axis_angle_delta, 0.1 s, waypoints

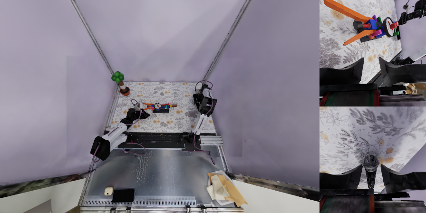R 421 -450 28, 18 3 -98, 16 -99 0, 64. L 226 127 104, 63 -63 -45, -22 -70 67, 50. Camera -175 -4 972, 50 0 -87, 1 -100 0

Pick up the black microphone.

right position: 0.5 0.1 -0.5; rotation: 0.14 -0.41 -0.90 0.7; gripper: 6.3
left position: 0.0 0.0 0.0; rotation: -0.53 -0.81 -0.26 0.5; gripper: 5.0
